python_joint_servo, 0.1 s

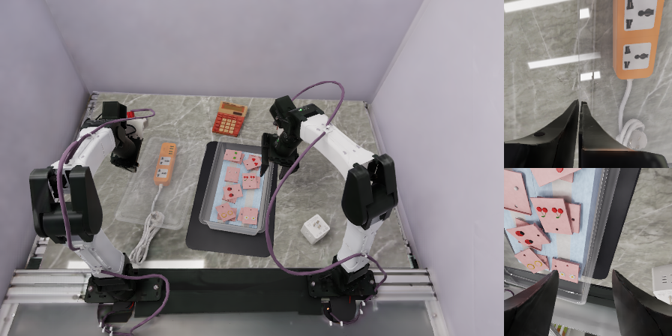R joints 25 106 91 -65 -11 29, 304 -108 140, 8 24 -97, -5 -97 -24, 55. L joints 3 96 70 -44 4 13, 347 318 97, 34 -6 -94, -18 -98 -1, 2. Camera -185 21 933, 53 -7 -84, -4 -100 7
right.servo_j([0.432, 1.844, 1.581, -1.136, -0.193, 0.514])
right.gripper.move(0.055)
left.servo_j([0.044, 1.682, 1.227, -0.766, 0.066, 0.226])
left.gripper.move(0.002)

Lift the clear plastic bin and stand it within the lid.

right.servo_j([0.444, 1.888, 1.501, -1.107, -0.157, 0.641])
right.gripper.move(0.056)
left.servo_j([0.053, 1.690, 1.233, -0.752, 0.082, 0.220])
left.gripper.move(0.000)
